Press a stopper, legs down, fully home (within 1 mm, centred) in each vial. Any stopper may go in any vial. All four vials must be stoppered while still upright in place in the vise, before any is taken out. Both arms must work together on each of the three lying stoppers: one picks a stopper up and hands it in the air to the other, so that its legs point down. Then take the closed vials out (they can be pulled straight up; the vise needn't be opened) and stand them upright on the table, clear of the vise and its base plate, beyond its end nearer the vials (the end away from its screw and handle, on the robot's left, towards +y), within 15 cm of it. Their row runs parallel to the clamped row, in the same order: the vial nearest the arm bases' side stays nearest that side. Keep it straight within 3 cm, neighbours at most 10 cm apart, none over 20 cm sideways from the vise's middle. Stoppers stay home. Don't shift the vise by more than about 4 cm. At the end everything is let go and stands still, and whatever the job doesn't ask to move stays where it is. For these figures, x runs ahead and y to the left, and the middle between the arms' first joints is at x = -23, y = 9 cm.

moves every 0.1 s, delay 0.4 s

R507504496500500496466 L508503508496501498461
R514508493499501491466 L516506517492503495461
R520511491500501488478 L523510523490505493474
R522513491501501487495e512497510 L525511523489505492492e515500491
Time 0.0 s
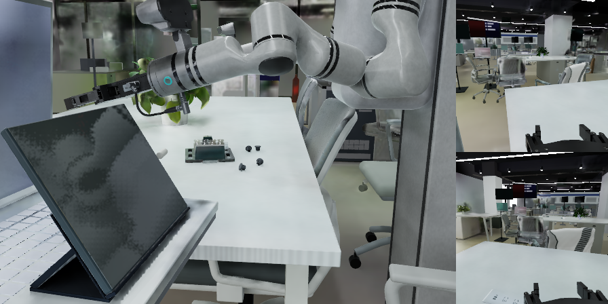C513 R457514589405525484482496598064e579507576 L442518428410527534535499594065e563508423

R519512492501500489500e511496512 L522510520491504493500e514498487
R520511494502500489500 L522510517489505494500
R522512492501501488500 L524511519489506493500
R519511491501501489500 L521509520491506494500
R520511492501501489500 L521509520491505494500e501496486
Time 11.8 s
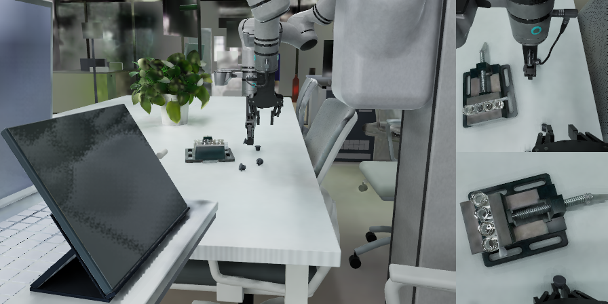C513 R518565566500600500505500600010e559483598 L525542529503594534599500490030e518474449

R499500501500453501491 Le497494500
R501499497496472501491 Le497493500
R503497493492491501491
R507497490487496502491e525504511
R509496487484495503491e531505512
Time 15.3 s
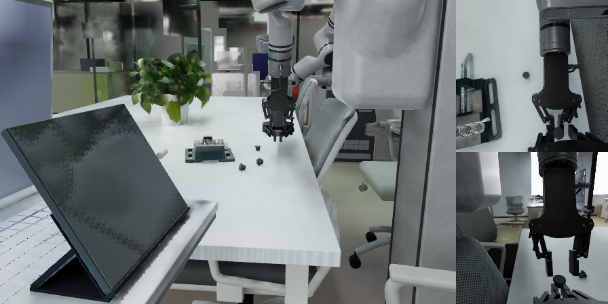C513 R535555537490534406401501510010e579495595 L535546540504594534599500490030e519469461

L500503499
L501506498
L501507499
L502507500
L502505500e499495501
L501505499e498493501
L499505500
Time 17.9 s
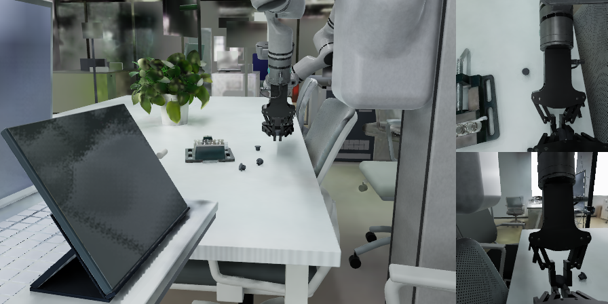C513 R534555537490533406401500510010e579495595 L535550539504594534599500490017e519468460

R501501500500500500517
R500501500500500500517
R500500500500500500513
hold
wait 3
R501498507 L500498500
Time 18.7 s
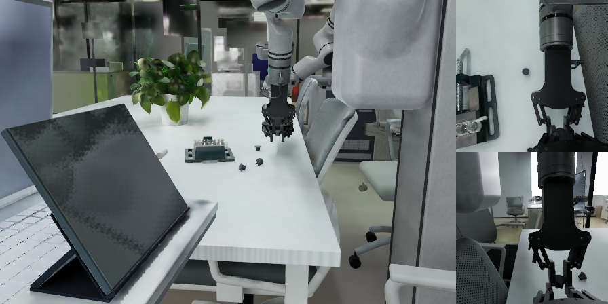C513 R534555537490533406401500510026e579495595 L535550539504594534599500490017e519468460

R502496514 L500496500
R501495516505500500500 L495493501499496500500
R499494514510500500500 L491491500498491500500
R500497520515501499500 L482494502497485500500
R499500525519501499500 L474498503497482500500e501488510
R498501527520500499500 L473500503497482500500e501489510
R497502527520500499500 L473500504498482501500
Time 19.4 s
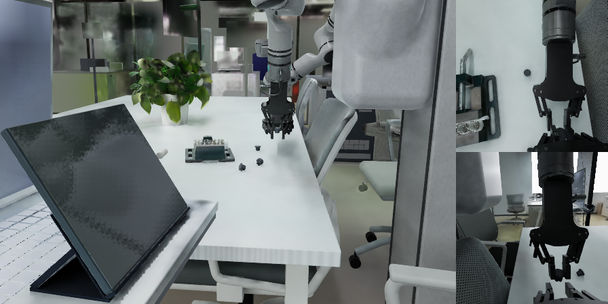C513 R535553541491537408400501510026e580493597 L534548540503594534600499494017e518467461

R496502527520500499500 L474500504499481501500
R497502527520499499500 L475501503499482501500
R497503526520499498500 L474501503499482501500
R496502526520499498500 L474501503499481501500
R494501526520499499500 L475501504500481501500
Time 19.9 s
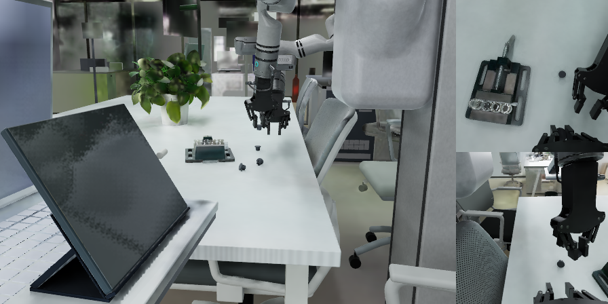C513 R533553552492565425401500511026e589483606 L521547542492595530596499528017e519463466

R494501526520499499500 L475501504500482501500
R494501525520498499500 L475502504501482501500e507493513
R494501523519498499500 L477502504501483501500e507493513
R496500515512498500500 L486501503501490501500
R497500513510498499500 L491505502501491501500
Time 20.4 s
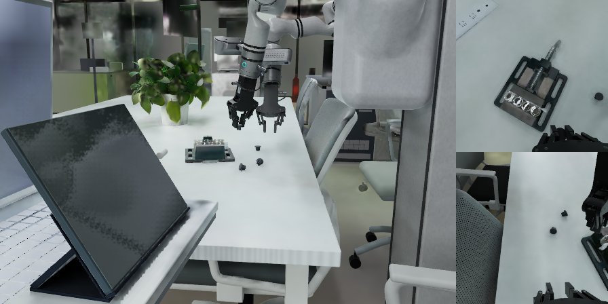C513 R532554565495588453401501512026e587473612 L507547543481595524580500560017e522462471

R498502515512500498500 L490508502501489501500
R496501513511499500500e488501498 L490508502501490501500
R498500509507498500500e493502498 L495505502501494501500
R499502505506499499500 L499503501
R498504505507500499500 L500501500
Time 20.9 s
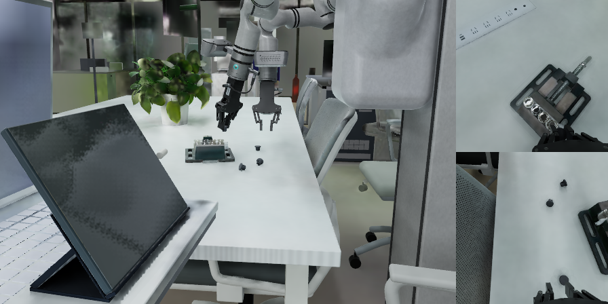C513 R529555575497597477401500512026e580468613 L497549545474594521563500578017e525461476

R499505504507499499500 Le499493502
R498504504507499499500 Le499492502
R498504504507499499500 L499498501
R498503503505499500500
L500501498
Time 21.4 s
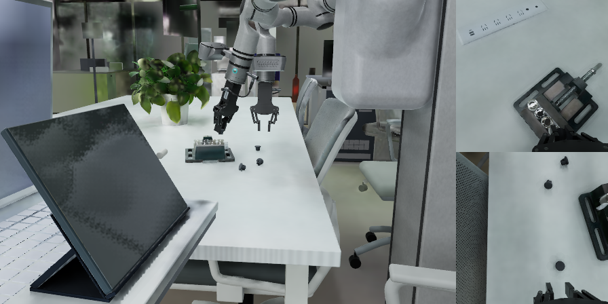C513 R529557580499600492401500512026e575468612 L495551545472594520557500582017e527462479

hold
hold
hold
hold
hold
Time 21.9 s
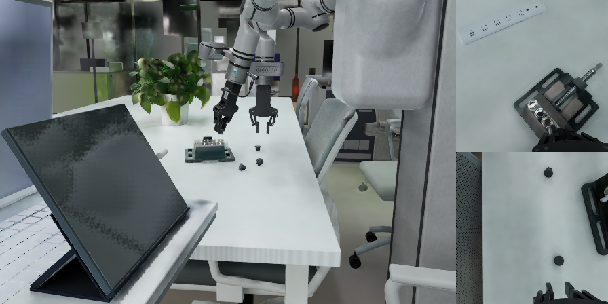C513 R528558582499600500401499511026e571469611 L495551545472594520557500582017e527460479

hold
L500501501
hold
L501503501
L501505500
L500506500
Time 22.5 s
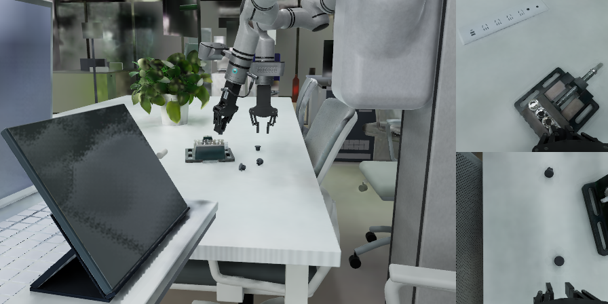C513 R528558581499600500401499511026e571469611 L495551545472594520556500583017e527460479

L500506500
L500507500
L500508500
L499508499e503499503
L499507500e502498503
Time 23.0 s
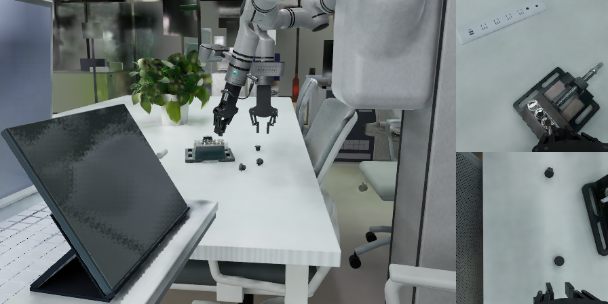C513 R528558581499600500401499511026e571469611 L495552546472594520556500583017e527461479

L499505501
L499505500
L500505500
L499504500
L499502500
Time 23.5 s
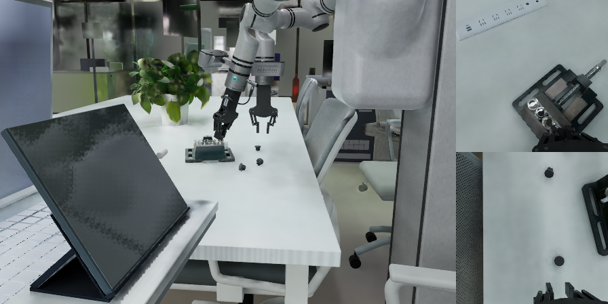C513 R528558581499600500401499511026e571469611 L495555545472594520556500583017e529461481

hold
hold
hold
L499502500
L499503500
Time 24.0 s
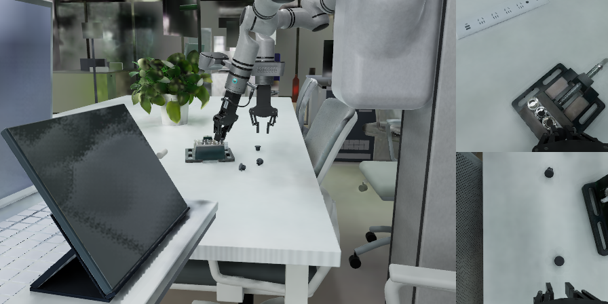C513 R528558581499600500401499511026e571469611 L495557545472594519556500583017e529462481

L500500500
L500500500
hold
hold
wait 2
R500500500500500500505 L500500500500500500514
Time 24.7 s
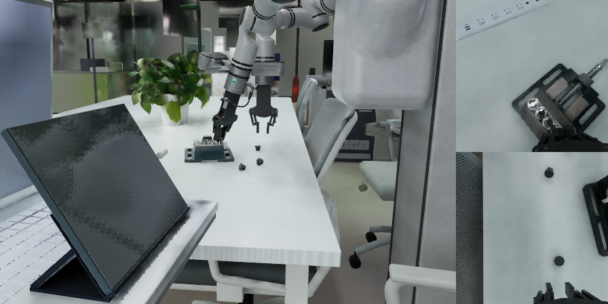C513 R528558581499600500401499511026e571469611 L495557546472594520556500583017e529462481

R500500500500500500505 L500499500500500500514
L500498499500500500510
L500497499
L499492499
L500487499
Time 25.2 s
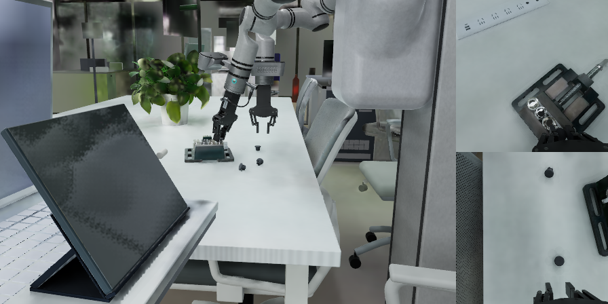C513 R528558581499600500401499511029e571469611 L495557546472594520556499583024e529462481

L500482493498500498500
L500480486497500497500
R494507488500505500500 L499482476497499496500
R488513476500510500500 L500486469497499495500e481482478
R486514471499510500500 L498489468497499495500e484484479
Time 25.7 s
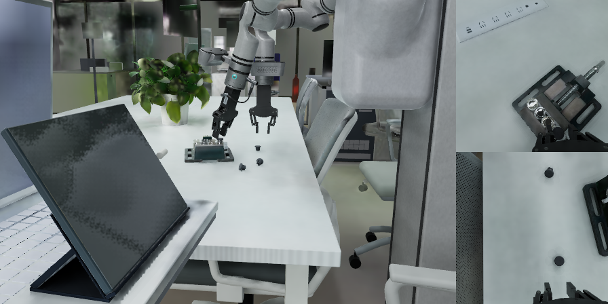C513 R528558581499600500401499511030e570470611 L495553545472594520557499582030e527460479

R492507484499514500500 L497489468496499495500
R498502495500519500500 L499489465496499495500
R499500501500517500500 L500490470497499496500
R501501500500523500500 L499490470497499496500
R501501501500533500500 L500489466496499495500
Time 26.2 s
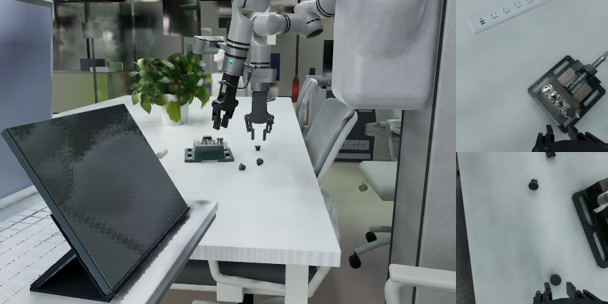C513 R524562574500600500403500526030e565475607 L496546533480597515557499582030e520452471

R501501499499528500500 L500491469496499495500
R501500499499527500500 L500491470497499495500
R501500500500528499500 L502491471497499495500
R501501500500525499500 L500491472497499496500
R500501500500517500500 L500494482498500497500e497502487
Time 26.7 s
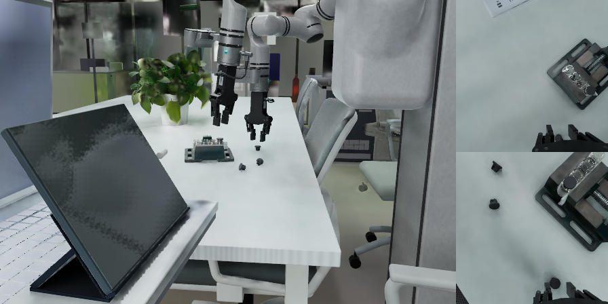C513 R524563573499600501425499566030e565479605 L496541517488599508557500582030e515448460

R501501500500514500500 L500498485498499498500e498504490
R501500501500515500500 L501501485498499498500
R500500500499514500500 L501501485498500497500
R500500500499511500500e504508495 L501500488
R501501500500509500500e504508495 L501500490499499498500
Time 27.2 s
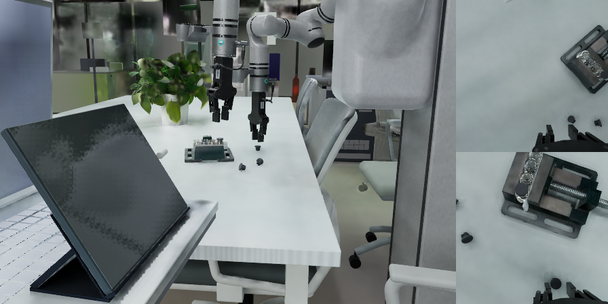C513 R524563573500600501459499591030e566482603 L497537505495600504557500582030e512446452

R502501500500509500500 L501500491
R501500500500509500500 L500500491498500499500
R500500501500509500500 L501500491
R500501500499506500500 L501500493499500499500
L500500496
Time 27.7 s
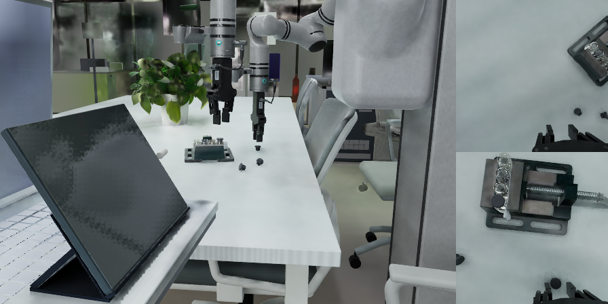C513 R524563573500600500480500598030e568485601 L497538500498600502556500583030e512447448

L500500497
hold
hold
hold
hold
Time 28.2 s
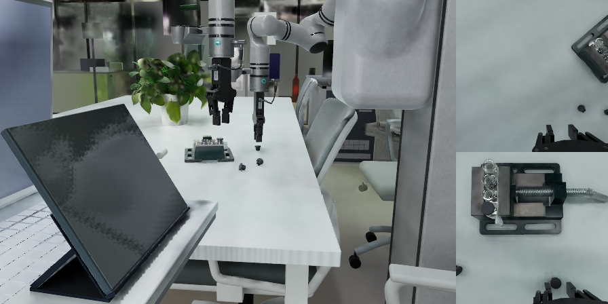C513 R524563573500600500489500599030e568486600 L497538497499600500557500583030e512446447

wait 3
R500503500
R500506500
R501504501
R501504501
R500506501
R501505500
R501505500
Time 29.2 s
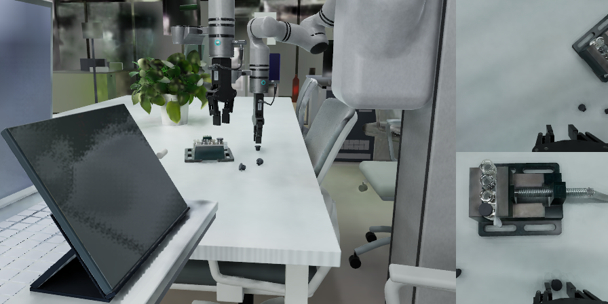C513 R523564573499600500490500600030e569487600 L497538497500600500556500583030e512446447

R500507500
R501505501
R501505500
R500506501
R501505500
